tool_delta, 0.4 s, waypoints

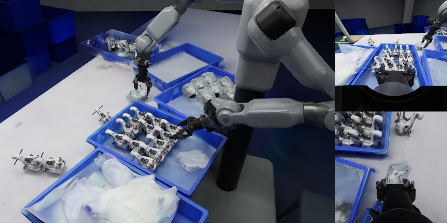R -145 876 1288, -7 99 -11, -89 -1 46, 78. L 37 773 838, -72 61 32, 42 1 91, 89. Camera 923, 1 62 79, 100 -1 0

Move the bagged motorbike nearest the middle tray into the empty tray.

R500499516500501501499
